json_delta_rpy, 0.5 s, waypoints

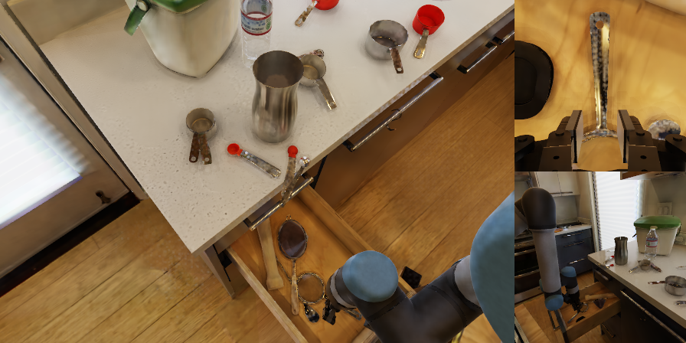R 444 74 -259, 0 0 -100, -34 94 0, 26. Camera 488 268 552, 35 -29 -89, -64 -77 0

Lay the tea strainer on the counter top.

{"arm": {"position": {"x": -0.6, "y": 0.6, "z": -21.9}, "rotation": {"roll": 0.0, "pitch": 0.0, "yaw": 0.3}}}
